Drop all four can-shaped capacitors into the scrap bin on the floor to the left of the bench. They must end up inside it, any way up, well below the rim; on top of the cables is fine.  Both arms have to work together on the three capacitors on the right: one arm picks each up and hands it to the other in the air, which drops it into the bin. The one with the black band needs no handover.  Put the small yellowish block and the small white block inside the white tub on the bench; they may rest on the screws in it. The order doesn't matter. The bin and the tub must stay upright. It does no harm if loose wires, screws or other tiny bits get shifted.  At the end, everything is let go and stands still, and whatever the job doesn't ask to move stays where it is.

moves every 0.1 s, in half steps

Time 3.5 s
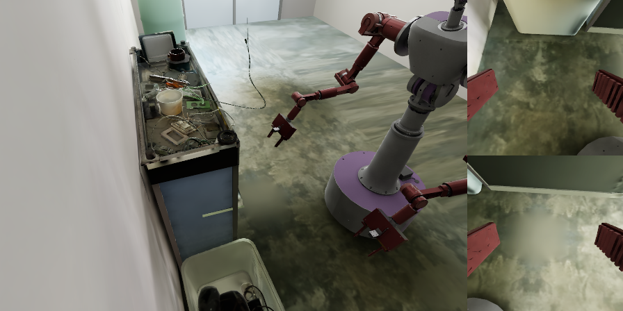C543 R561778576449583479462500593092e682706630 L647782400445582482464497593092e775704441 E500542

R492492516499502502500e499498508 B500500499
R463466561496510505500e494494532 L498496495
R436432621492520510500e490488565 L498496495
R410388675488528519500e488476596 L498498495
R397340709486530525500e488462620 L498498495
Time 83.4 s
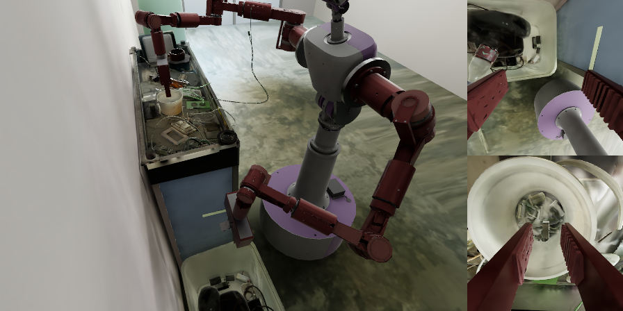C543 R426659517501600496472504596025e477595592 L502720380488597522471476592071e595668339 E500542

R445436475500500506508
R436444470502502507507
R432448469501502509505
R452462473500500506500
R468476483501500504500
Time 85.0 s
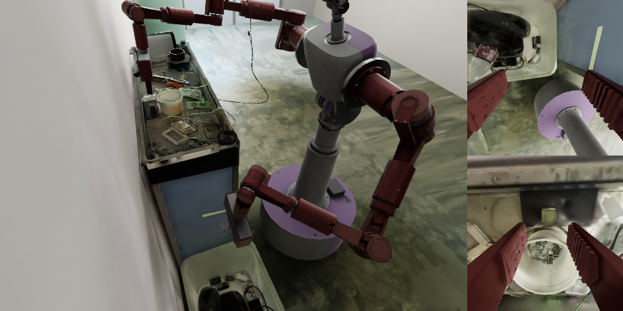C543 R408651509494600497472501596038e480589570 L502720380488597522471476592071e595668339 E500542

R497530501501498498500
R500528500
R500518500
R497518501
R498524499
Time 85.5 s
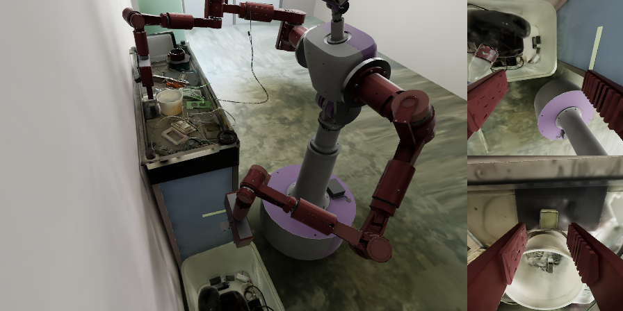C543 R408657509494600497471501596038e479593571 L502720380488597522471476592071e595668339 E500542

R500528500
R498530499
R500520500
R500518500
R497524501
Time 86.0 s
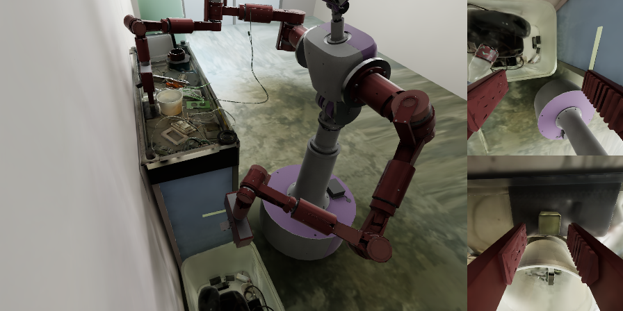C543 R408662508494600497471501596038e478595572 L502720380488597522471476592071e595668339 E500542

R497528501
R500522500
R498522499
R498526499
R499528497
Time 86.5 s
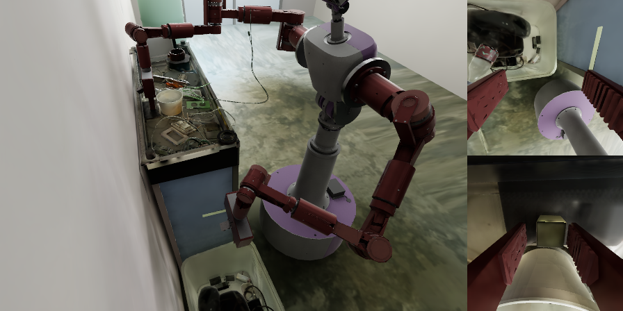C543 R407669508495600497471502596038e477599572 L502720380488597522471476592071e595668339 E500542

R500520500
R500508500502500501462
R500502500502500501462
R500500500500500500476
R500500500500500500476
R500500500500500500476
R500484500
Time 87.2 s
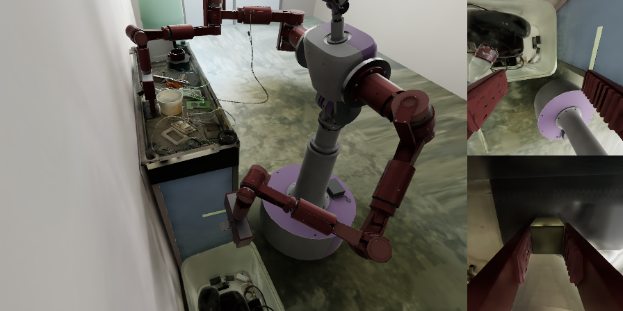C543 R407671509494600497471501596025e477600573 L502720380488597522471476592071e595668339 E500542

R501470503
R502462501
R502460501
R506438502
R508416503
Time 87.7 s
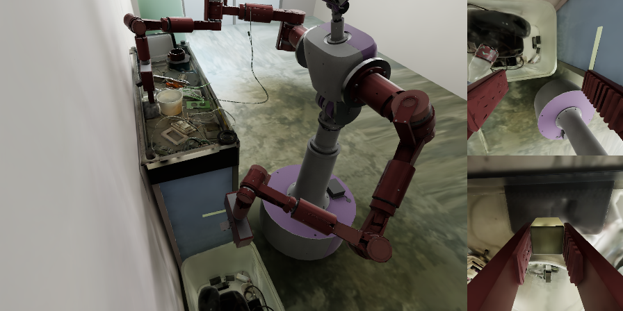C543 R408659510494600498472500596025e478594573 L502720380488597522471476592071e595668339 E500542

R528416505
R546426507
R561438512
R573446514
R557462513
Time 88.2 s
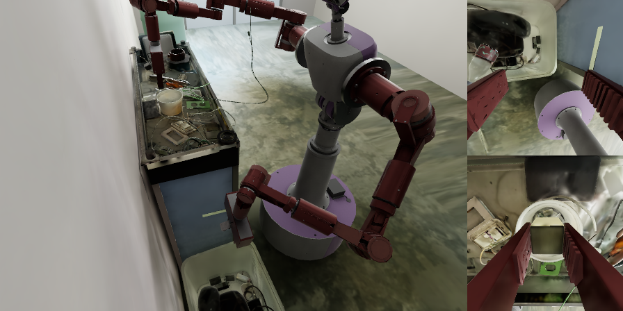C543 R421643510494600498471501596025e479587582 L502720380488597522471476592071e595668339 E500542

R537474510
R517488506
R504498501
hold
hold
R502534501e495516509
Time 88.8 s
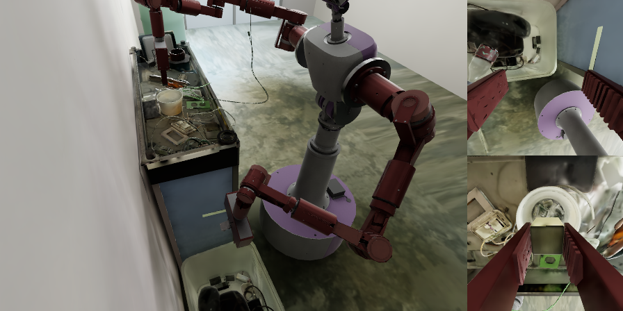C543 R426639512494600498471500596025e480585586 L502720380488597522471476592071e595668339 E500542

R512612502e487554532
R528668503e485578546
R534644507e491566539
R518560504e497528516
R504512501
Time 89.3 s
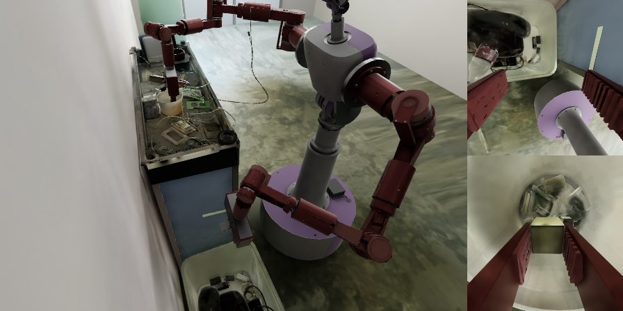C543 R431668513495600498471500596025e477598594 L502720380488597522471476592071e595668339 E500542

hold
hold
hold
R500500500500500500514
R500500500500500500512
R500500500500500500507
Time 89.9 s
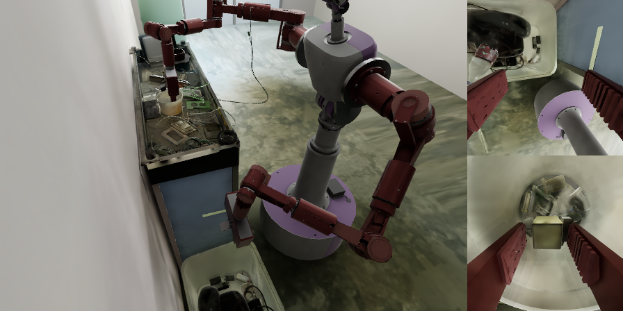C543 R431668513495600498471500596038e477598594 L502720380488597522471476592071e595668339 E500542

hold
hold
hold
R500486500
R500472500
R504444501
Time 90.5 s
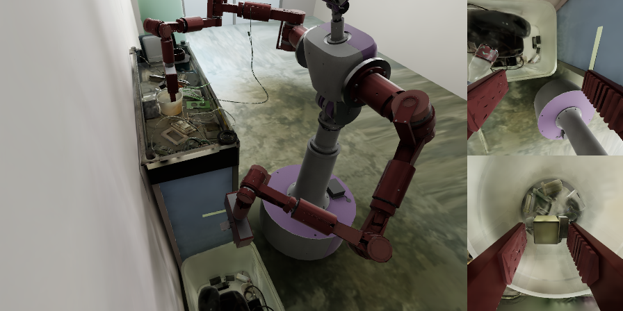C543 R431665513494600498471500596038e477597594 L502720380488597522471476592071e595668339 E500542

R508424503
R514418503
R521420505
R519442506
R513460504
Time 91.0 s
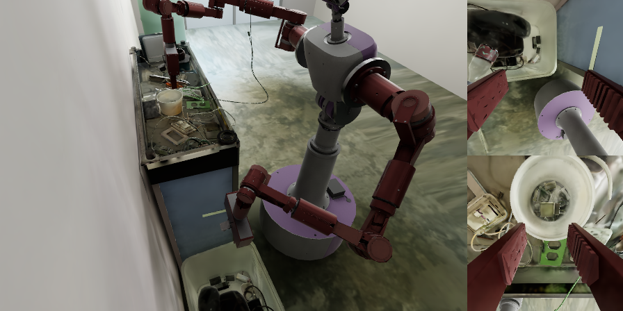C543 R435645514494600498471501596038e479588594 L502720380488597522471476592071e595668339 E500542

R506482500
R503496499
hold
hold
hold
